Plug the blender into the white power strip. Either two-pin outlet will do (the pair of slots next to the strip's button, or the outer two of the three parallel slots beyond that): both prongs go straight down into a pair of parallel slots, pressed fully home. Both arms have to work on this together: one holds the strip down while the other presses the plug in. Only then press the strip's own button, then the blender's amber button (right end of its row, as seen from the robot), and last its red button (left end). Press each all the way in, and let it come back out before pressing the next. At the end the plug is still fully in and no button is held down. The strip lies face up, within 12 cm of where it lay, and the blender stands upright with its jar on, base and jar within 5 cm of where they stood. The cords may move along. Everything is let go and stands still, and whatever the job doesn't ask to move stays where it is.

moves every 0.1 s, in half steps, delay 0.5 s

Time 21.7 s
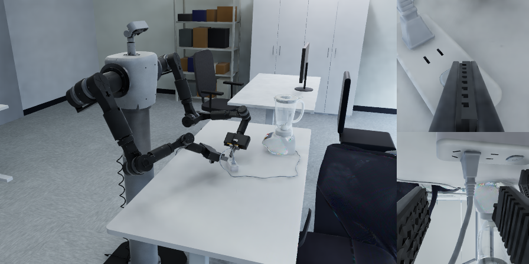C520 R538703707583544533463500593040e427671612 L547711729462558428411499546000e494676810

L499510485
L499508496
L498510501
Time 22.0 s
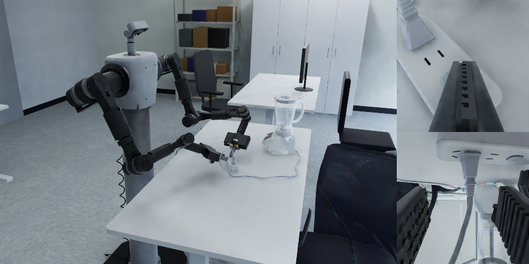C520 R538703707583544533463500593040e427671612 L547710728462558428411499546000e494676809

L499510503
L499510503e501502515
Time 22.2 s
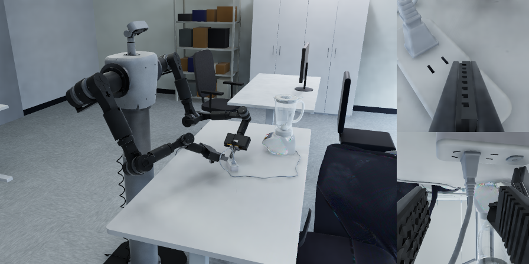C520 R538703707583544533463500593040e427671612 L547712725462558428411499546000e495675808

L498510505e502502516
L498508507
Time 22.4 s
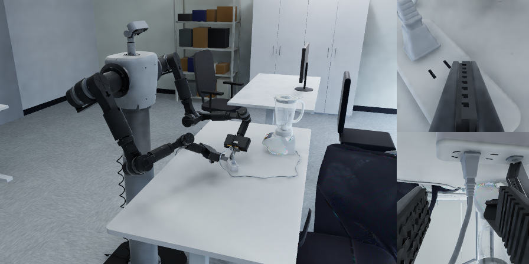C520 R538703707583544533463500593040e427671612 L547712725462558428411499546000e495675807

L499504503
hold
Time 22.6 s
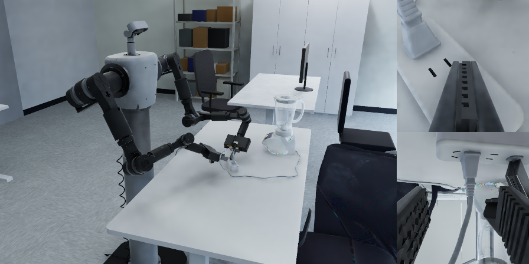C520 R538703707583544533463500593040e427671612 L547713725462558428411499546000e495675808

hold
R487490494499500503500 L501484504500496500500
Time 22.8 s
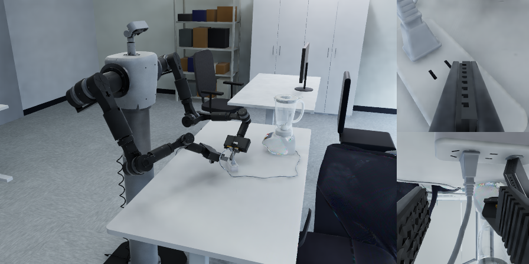C520 R538703707583544533463500593040e427671612 L547713724462557427411500546000e495675808

R475480490498500505500 L505464507502492499500
R466466487495500510500 L520444525505478502500
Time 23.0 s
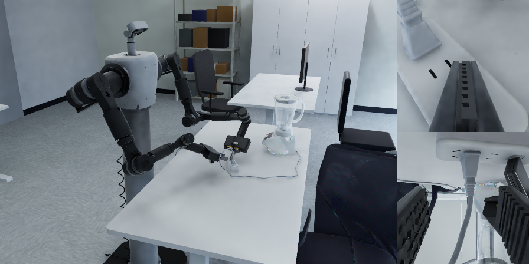C520 R538703707583544533463500593040e427671612 L547713724462557427411500546000e495675809

R460452484494500513500 L536426540508464504500
R474436488495498510500 L553438558511456500500
R485432493494498513500 L566452572511448502500
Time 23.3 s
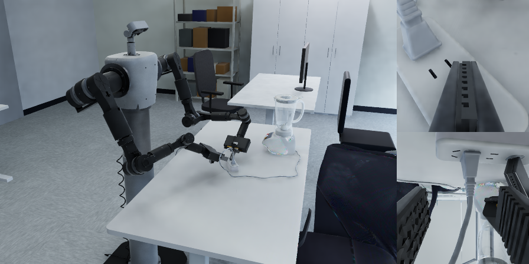C520 R538703707583545533463500593040e427671611 L547713724462557427411499546000e495676809

R496428495494500513500e564446490 L569464575512446504500
R503422501493500511500e572438493 L572468576513446502500
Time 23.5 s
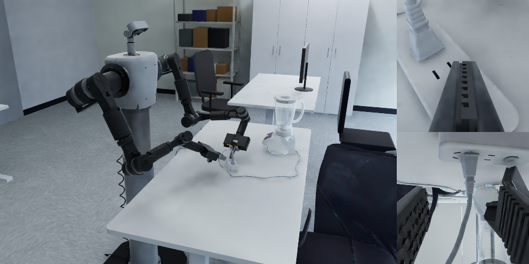C520 R534701705581548532463499593040e428670609 L548709726465558426409497541000e493676810

R504426501493498511500 L569476575513446502500
R505428502495498510500 L566478572512446504500
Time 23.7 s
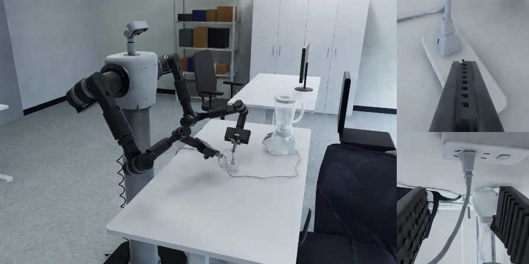C520 R529694704578555531463499593040e431667606 L554700732479562424403494522000e490678812

R504450501496500508500 L565484568512448504500
R506464504e533460499 L565488568511448502500
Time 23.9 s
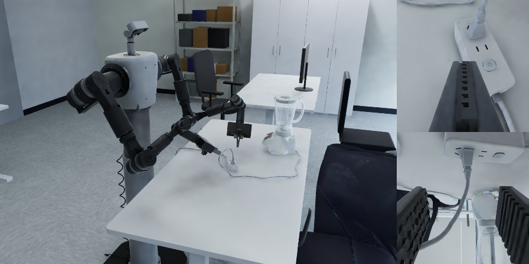C520 R528688703574560530463499593040e437662605 L562696741494566425400492501000e488679813

R503482501e523468492 L561494563512448504500
R504492499 L559498564514446503500
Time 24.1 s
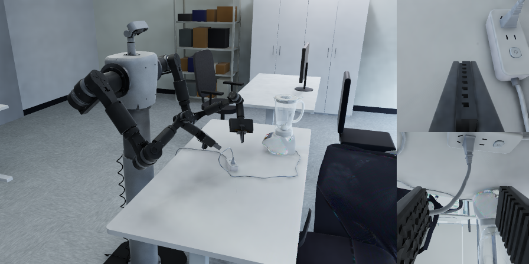C520 R527683703572564529463500593040e442657605 L568694747505569428402491485000e487680813

L558498560514448503500
L554500555510450505500
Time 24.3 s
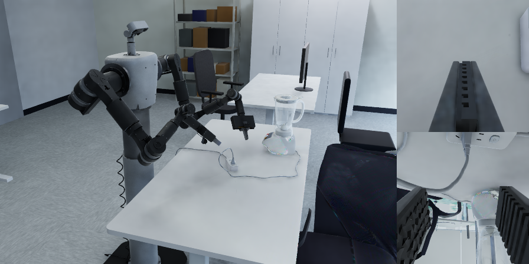C520 R527677703569567528463500593040e447653605 L575693756519573434407491464000e486680813

L547500547510456503500
Re509486495 L537500538507466502500
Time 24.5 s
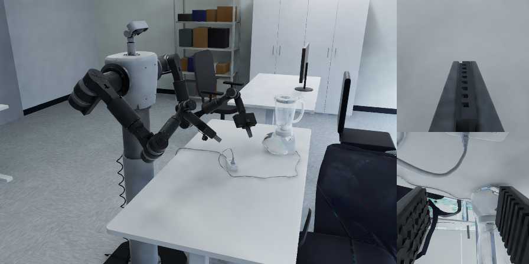C520 R528673703569567528463499593040e449650605 L582692764530577443417492445000e486680811

Re511484494 L525500523504478501500e513494506
L515500512504488501500e512498515
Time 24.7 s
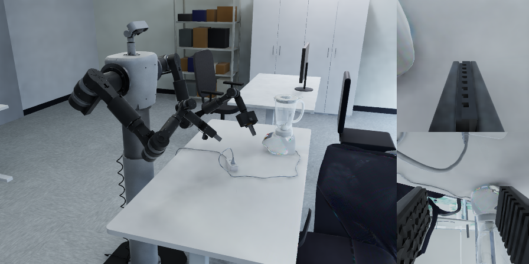C520 R528672703569567528463500593040e450648605 L590691773542580458434496425000e487679807

L505502509
hold
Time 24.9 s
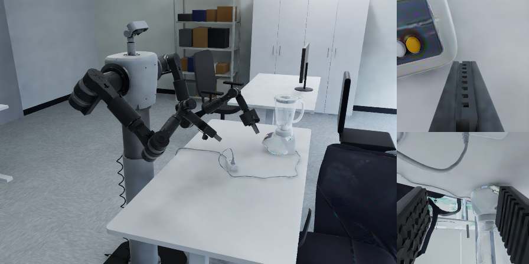C520 R528672703569567528463500593040e450648605 L596692779548582470449498414000e488678804

hold
hold
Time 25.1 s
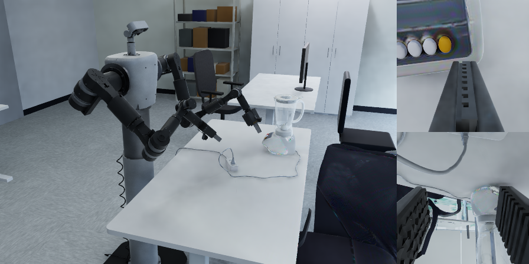C520 R528673703569567528463500593040e451647604 L598691781550583474455499411000e489677803

hold
hold
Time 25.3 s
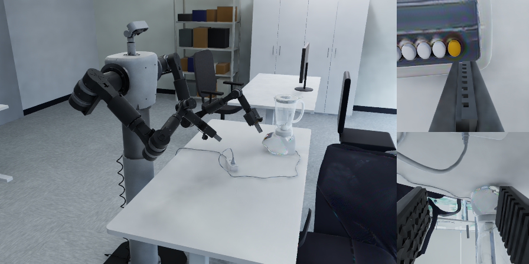C520 R528672703569567528463500593040e451647604 L599692782551583477458500409000e490677804

hold
L514514497498492501500
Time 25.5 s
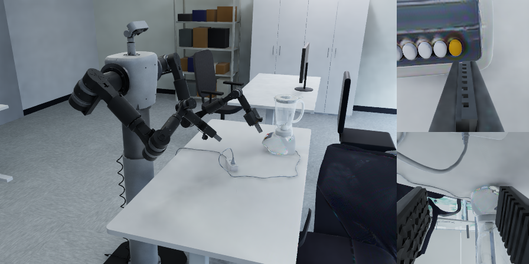C520 R528672703569567528463500593040e451647604 L599692782551583477458500409000e490677804

L529528492498486501500
L530536489501490502500
L527538486501494502500e509498514
L518526491e508502523
L508514499
L504510501
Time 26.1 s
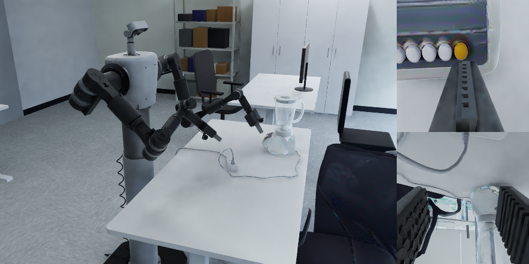C520 R528672703569567528463500593040e451647604 L602694782552583480464500407000e490677804

L502508499
L498508501e499504520
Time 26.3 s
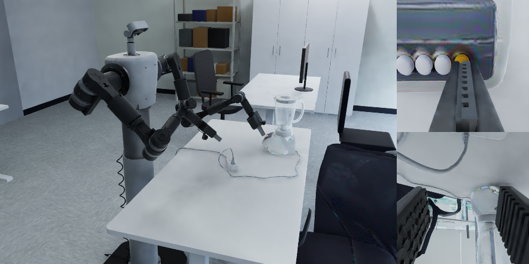C520 R528672703569567528463500593040e451646604 L605698780552583481466499406000e491676804

L498508501e499506522
L499506503
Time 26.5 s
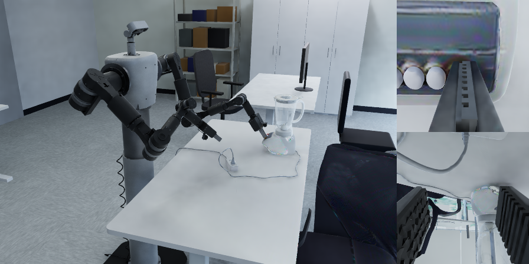C520 R528672703569567528463500593040e451646604 L607700780552583481466500406000e492676805

hold
hold
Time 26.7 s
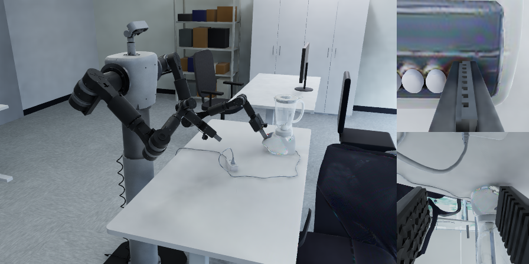C520 R528672703569567528463500593040e451646604 L607700780552583481466500406000e492676806

hold
L491486503
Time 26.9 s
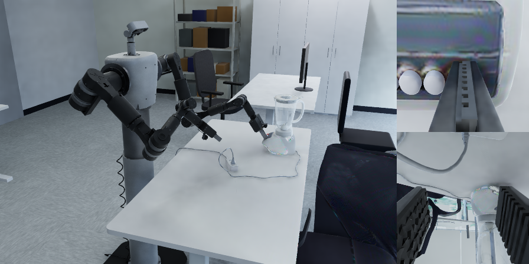C520 R528672703569567528463500593040e451646604 L607701779553583481466500406000e492676807

L482472509
L498474535
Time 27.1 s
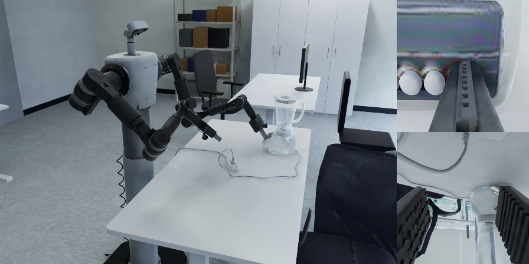C520 R528672703569567528463500593040e451646604 L607701779553583481466500406000e492677808

L515482560499498498500
L526490578
L530496578
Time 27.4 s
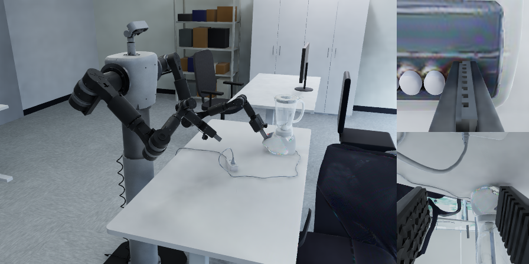C520 R528672703569567528463500593040e451646604 L606701780552584481466500406000e492677808

L530508553
L528518526
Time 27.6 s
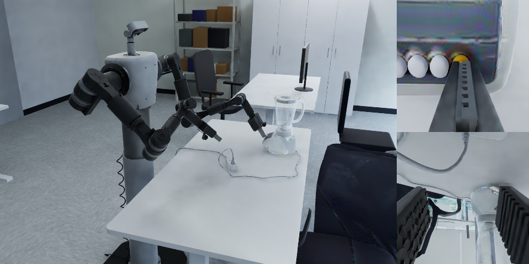C520 R528672703569567528463500593040e451646604 L605698782551584480466499406000e492677809

L517518507
L509512501
